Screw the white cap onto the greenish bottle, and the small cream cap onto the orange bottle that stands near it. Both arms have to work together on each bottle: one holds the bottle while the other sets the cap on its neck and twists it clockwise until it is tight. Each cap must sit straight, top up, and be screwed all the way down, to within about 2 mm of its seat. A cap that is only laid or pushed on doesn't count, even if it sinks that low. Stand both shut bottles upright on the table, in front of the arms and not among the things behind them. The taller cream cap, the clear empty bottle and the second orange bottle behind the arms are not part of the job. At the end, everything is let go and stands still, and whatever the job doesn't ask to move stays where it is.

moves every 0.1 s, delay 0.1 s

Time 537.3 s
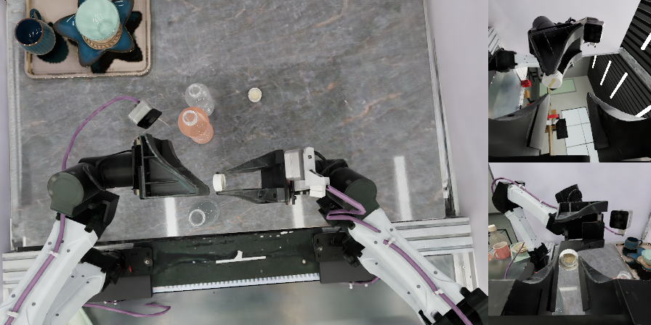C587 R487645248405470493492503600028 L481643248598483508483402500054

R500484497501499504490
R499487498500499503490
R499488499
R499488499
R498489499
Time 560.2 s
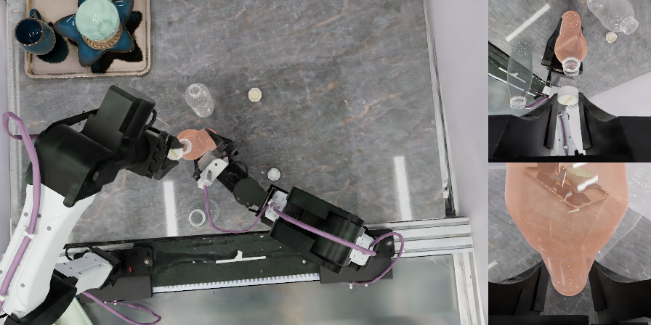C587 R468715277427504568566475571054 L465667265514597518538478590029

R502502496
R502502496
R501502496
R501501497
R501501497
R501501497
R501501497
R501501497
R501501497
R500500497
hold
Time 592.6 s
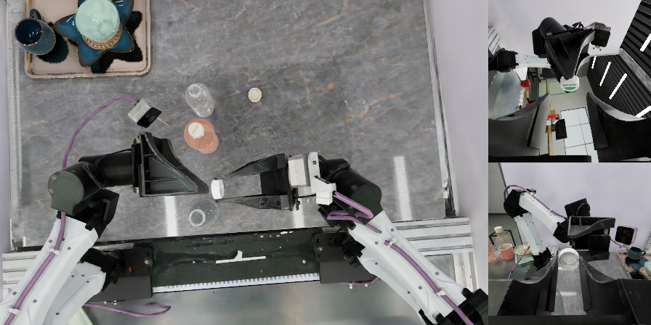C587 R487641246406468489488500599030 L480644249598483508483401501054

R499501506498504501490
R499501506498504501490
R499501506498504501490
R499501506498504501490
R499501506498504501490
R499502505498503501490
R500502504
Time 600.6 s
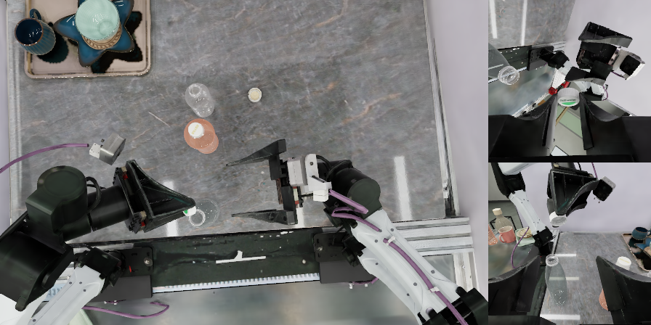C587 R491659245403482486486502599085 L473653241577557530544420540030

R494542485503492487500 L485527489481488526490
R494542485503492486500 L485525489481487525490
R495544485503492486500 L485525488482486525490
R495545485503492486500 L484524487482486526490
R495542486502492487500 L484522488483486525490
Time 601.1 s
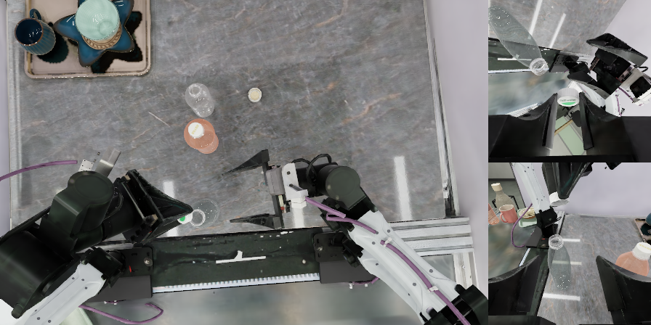C587 R489672242402496480480501598085 L470660236554580525559442557030

R497533488502494490500 L486518492486488519490
R498528489502494491500 L487517492487489517490
R499522491502495493500 L488515492489490515490
R498521491502495493500 L491511492490491514490
R498518492501495494500 L492511493491492512490
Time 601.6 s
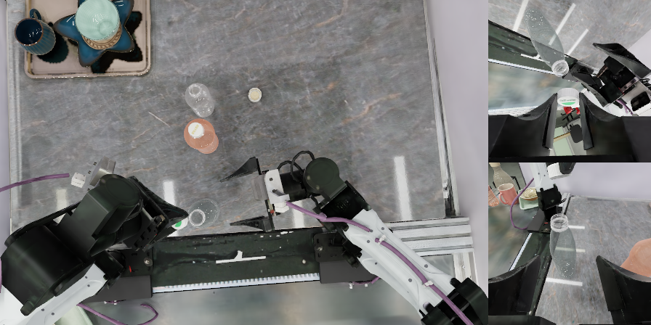C587 R488683239403507475475502597085 L467663234535591520562461568030

R498513493502496496500 L493510494491493510490
R498509494502496497500 L493509495492493509490
R497507494502496497500 L494508495492494509490
R497508494502496497500 L495508494493494509490
R497507494502496497500 L495508494493495509490
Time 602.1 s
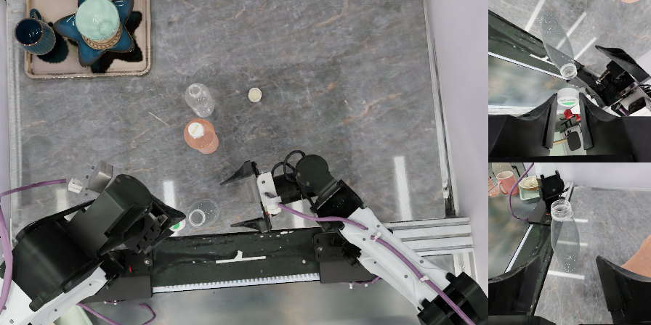C587 R487688238405513473473504596085 L465665233527595517562470573030

R497502496502497499500 L496507495494495507490
R498498497502497500500 L496506496495496506490
R498495497502497501500 L497505497496496504490
R498495497502497501500 L498504497496497504490
R498495497502497501500 L498504497496497503490
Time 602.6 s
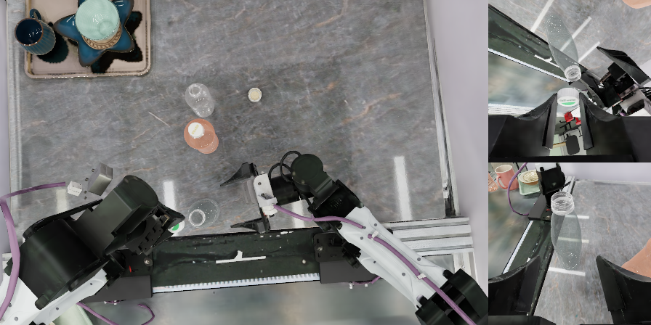C587 R487690237405515473473504596085 L465666232523596516561473574030

R498494497501497501500 L498504497496498503490
R498494497501497501500 L498504497496498503490
R498494497501497501500 L498504497496498503490
R498494497501497501500 L498504497496498503490
R498494497501497501500 L499504497496498503490
R498494497501497501500 L499504497496498503490
R498494497501497501500 L499504498496498503490
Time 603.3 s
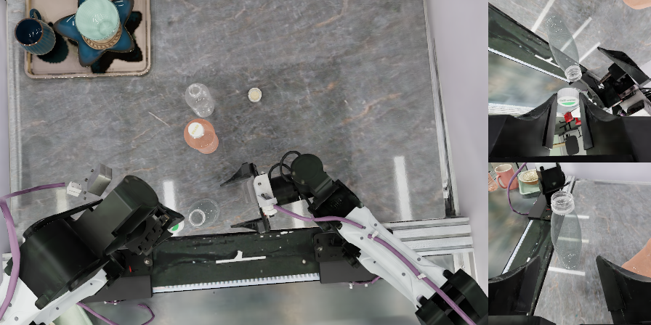C587 R487690237405515473473504596085 L464666232522596515561475575030

R498494497501497501500 L499503498497498502490
R498493498502498502500 L499502498497498502490
R498494498501498502500 L499502498497498502490
R499496497 L499502498497498502490
R499496498 L500503498498498502490
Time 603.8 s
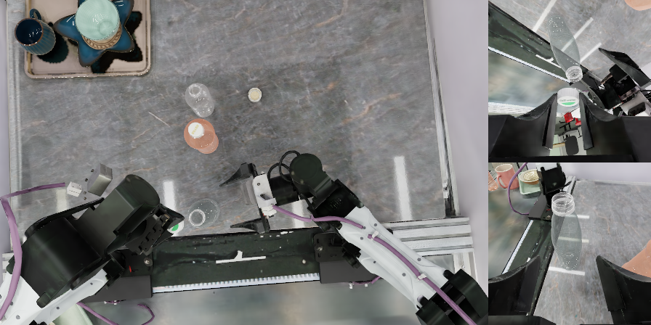C587 R487690237405515472472503596085 L464666232521597514561475575030

R499496498 L500503498498498502490
R499496498 L500503498498499502490
R499496498 L499503499497499501490
R499496498 L499503499498499501490
R499496498 L499503499497499501490
R499496498 L499503499497499501490
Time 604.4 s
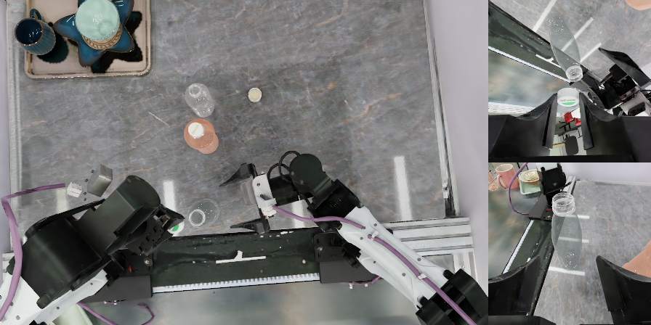C587 R487690237405515472472503596085 L464666232521597514561475575030

R500497499 L499503499498498501490
R500498499 L500503498497499501490
L500503498497499501490
L499503499498499501490
L499503499498498501490
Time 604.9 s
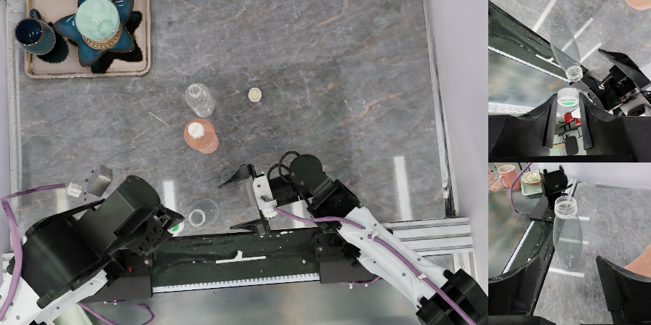C587 R487689236405514471471502596085 L464666232521597514561475575030

L499503499497498501490
R496510499499497500500 L499503499497498501490
R492520498499494501500 L499503499498499501490
R487533497498491502500 L499503499498499501490
R485540495499489504500 L499503499498499501490
R485541492500488506500 L499503499497498501490
R484537490501488507500 L499503499497498501490
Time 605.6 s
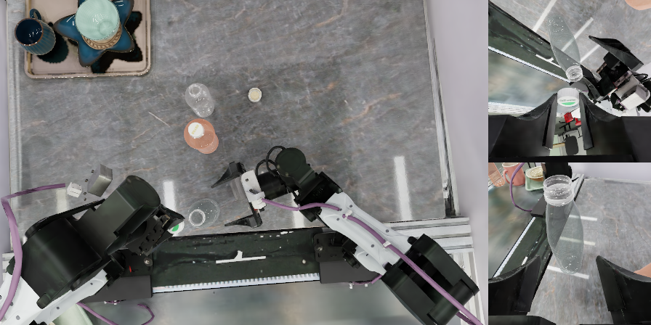C587 R481702236409513461461507592085 L464666232521597514561475575030

R485529489502490508500 L499503499498499501490
R486520490503491508500 L499503498498499501490
R491508494503494507500 L499503498498499501490
R490502496503497506500 L499503499497499501490
R488499497503499506500 L499503499498499501490
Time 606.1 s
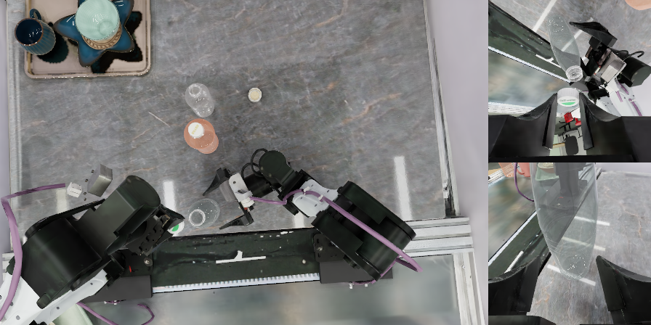C587 R477713233413508451452506587085 L464666232521597514561475575030

R487503496502500504500 L499503499498499501490
R488506496 L500503498498499501490
R489504500501503501500 L499503499498499501490
R489503503501504501500 L499503499498499501490
R490505504501504501500 L499503499498499501490
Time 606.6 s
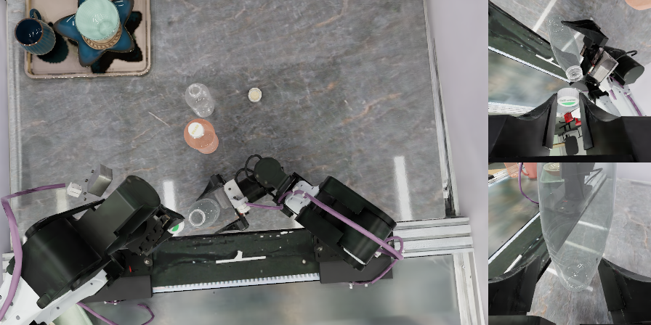C587 R473714229415506448448502585085 L464666232521597514561475575030

R491507504500504500500 L499503499497499501490
R491507503500504500500 L499503499498499501490
R493504504500504500500 L499503499498499501490
R495502505500504500500 L500503498
R497501506500504500500 L499503498498499502490
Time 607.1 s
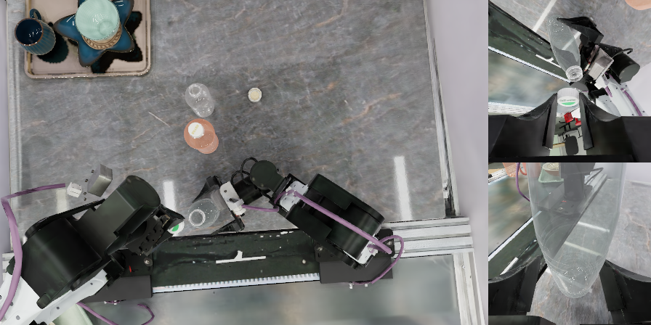C587 R471716228415505448448502585085 L464666232521597514561475575030

R497501506500504500500 L499503498498499501490
R497502505500504499500 L499503499498499501490
R497502505499504499500 L499503499498499501490
R498503505499504499500 L499503499498499501490
R498503505499504499500 L499503499498499501490
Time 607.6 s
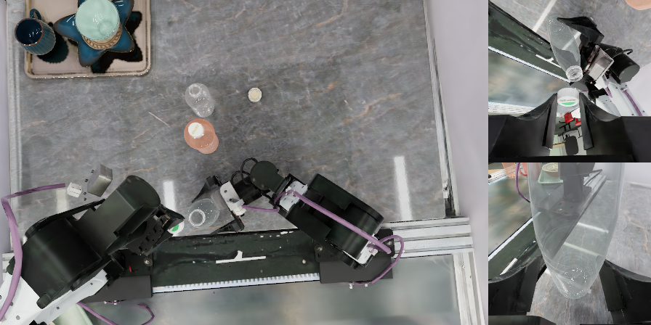C587 R471715228415505448448501586085 L464666232521597514561475575030

R498503505500504499500 L499503499498499501490
R498503505500504499500 L499503499498499501490
R498503505500504499500 L500503498
R498503505500504499500 L500503498
R498503505500504499500 L500503498
R498502505500504499500 L500502499
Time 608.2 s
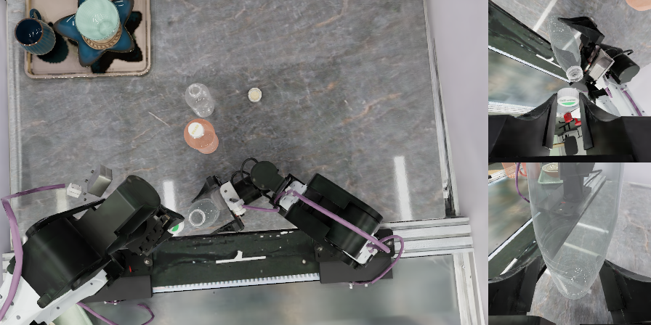C587 R471715228415505448448501586085 L464666232521597514561476576030

R498502505500504499500 L500502499
R498503504500504499500 L500502499
R498503504500503499500 L500502499
R499503504500503499500 L500502499
R499503505500503499500 L500502499
R498503505500504499500 L500502499
R498503505500504499500 L500502499
R498502505500504499500 L500502499
R498502505500504499500 L500502499
R498502505500504499500
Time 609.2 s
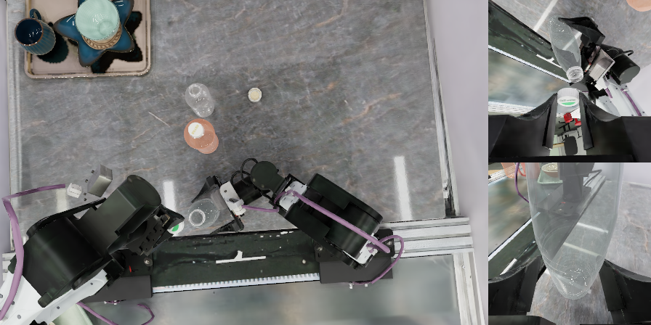C587 R471715228414505448448501586085 L464667232520597513561477576030

R499502505500503499500
R499502504500503499500
R499502504500503499500
R499502504500503499500
R499502504499503499500
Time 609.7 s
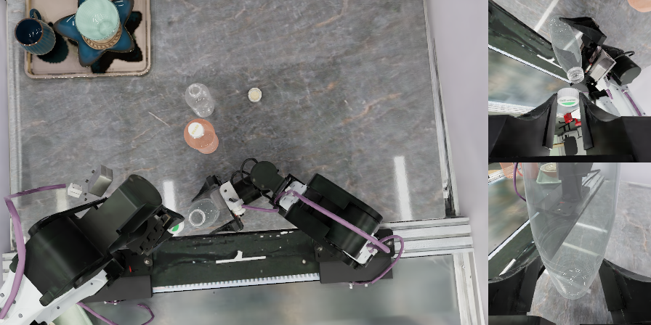C587 R471715229414505449449501586085 L464667231520597513561477576030

R499502503
R499502503500502499460
R499502503500502499460
R500503503500502499460
R500503503500502499460
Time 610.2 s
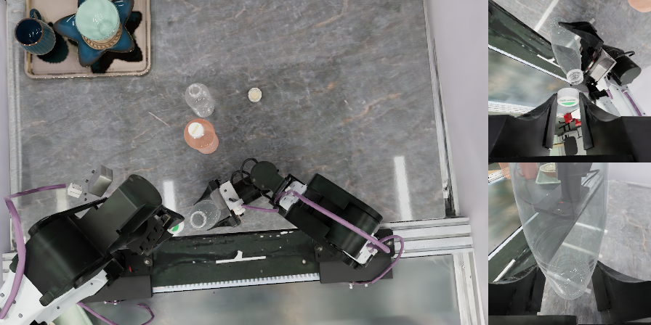C587 R471715229414505450450501586062 L464667231520597513561477576030

R499503503500502499460
R500503503499502499460
R500503503
R499503503
R499497503
R500491503
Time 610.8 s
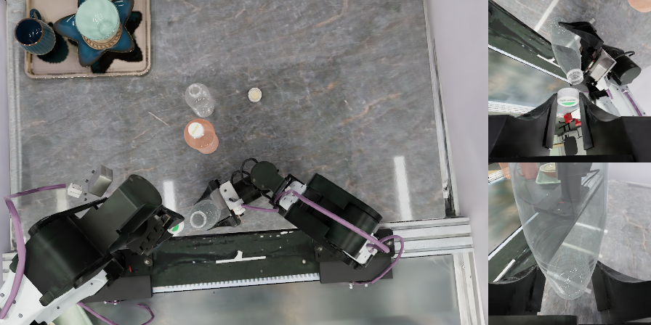C587 R471715229414505450450502586062 L464667231520597513561477576030

R500488507502502495490
R500486510505502491490
R500488515509502487490
R501498518510502484490
R506513514506503482490
R510525508503503482490
